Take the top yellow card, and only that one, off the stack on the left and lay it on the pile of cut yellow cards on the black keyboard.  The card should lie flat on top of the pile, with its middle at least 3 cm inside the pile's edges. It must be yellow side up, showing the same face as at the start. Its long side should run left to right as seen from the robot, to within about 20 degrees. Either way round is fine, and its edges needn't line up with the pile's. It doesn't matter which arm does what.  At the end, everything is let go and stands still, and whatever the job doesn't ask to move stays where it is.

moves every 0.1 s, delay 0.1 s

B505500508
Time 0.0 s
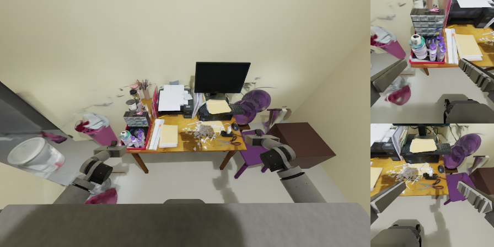C550 R601667365500566575600500500077e609633247 L391686356499567574600500501078e387636237 E500550

B510500513
B515500517
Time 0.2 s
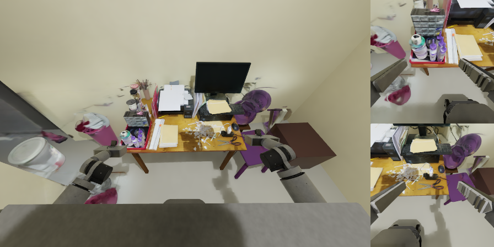C550 R600667366500566575600500500077e609633249 L390686356499567574600500502078e386636237 E500550

B519500519
B520499520
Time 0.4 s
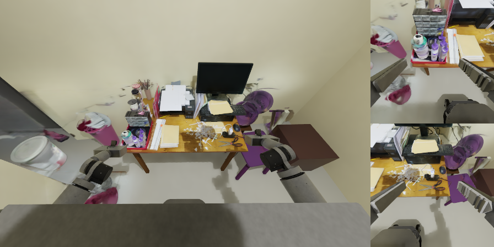C550 R599667367499566575600500501077e609633250 L390686357498567574600500502078e386636237 E500550

B520499521
B520499521
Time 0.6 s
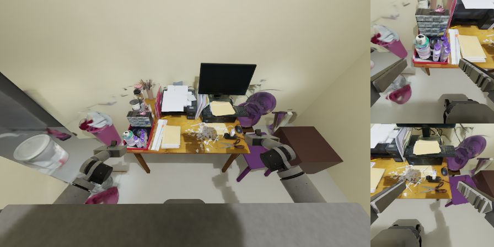C550 R606666368500566575600500500077e615632251 L396685359499567574600500501078e392634240 E500550

B520499521
B521499522
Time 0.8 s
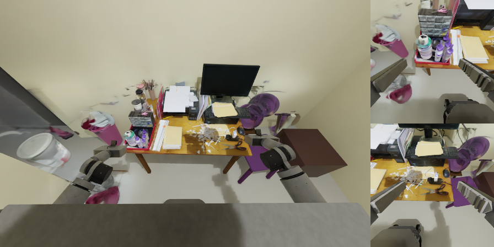C550 R602668368500566575600500500077e611634250 L392687359499567574600500501078e388636239 E500550

B521499522
B521499522
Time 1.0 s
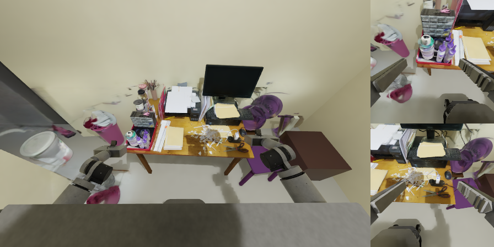C550 R604667367500566575600500499077e612633250 L394686360499567574600500501078e389636240 E500550

B521499521
B520500521
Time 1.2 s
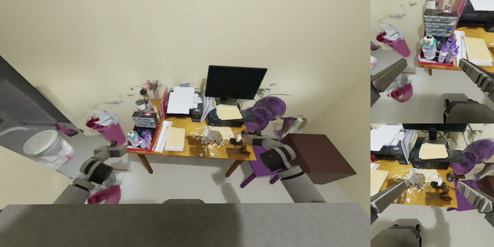C550 R603671365500566575600500500077e612637247 L393690356499567574600500501078e389640236 E500550

B520500521
B520500521
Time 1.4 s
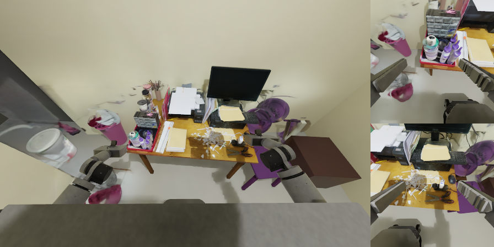C550 R604666371500566575600500500077e614632253 L395685361499567574600500502078e391634241 E500550

B520500522
B520500522
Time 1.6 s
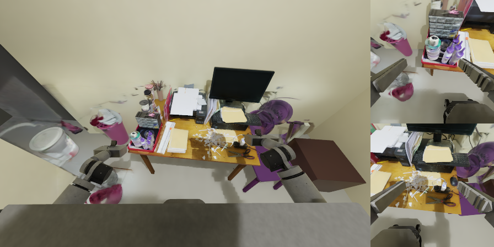C550 R604666371500566575600500500077e614632253 L395685361499567574600500502078e391634241 E500550

B520500521
B521501521
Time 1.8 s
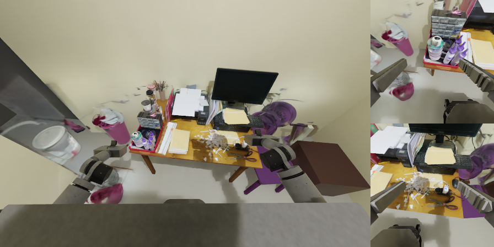C551 R603666368500566575600500500077e613633250 L394686358499567574600500502078e390635239 E500550

B521501521
B521501521
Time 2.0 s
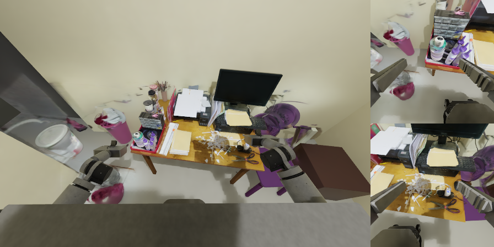C551 R606668367499566575600500501077e616634249 L396687355498567574600500502078e393636236 E500550

B521500522
B520500522
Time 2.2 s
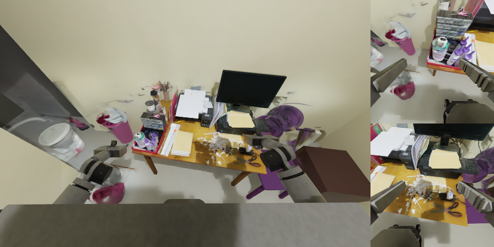C550 R603663363499566575600500501077e613629246 L393683352498567574600500502078e391632233 E500550

B520500521
B520500521
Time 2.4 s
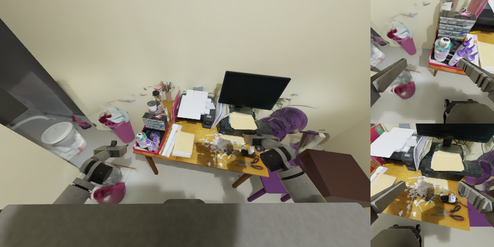C551 R604668367499566575600500501077e614635249 L394688356498567574600500502078e392637236 E500550

B520500521
B521500521
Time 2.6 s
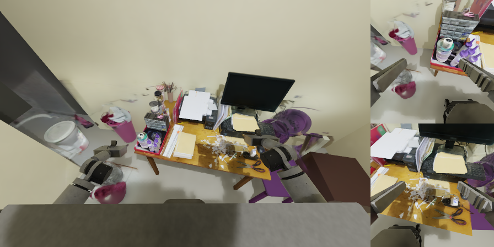C551 R604668367500566575600500500077e614634250 L395688357499567574600500502078e391637238 E500550

B521500522
B521500522
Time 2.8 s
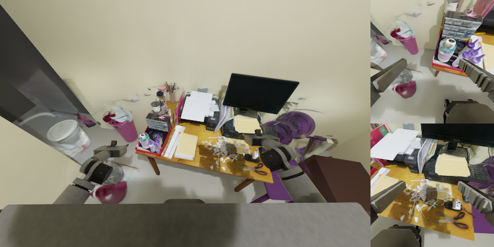C550 R602668369499566575600500501077e612634252 L393687358498567574600500502078e390636238 E500550

B521500522
B520500521
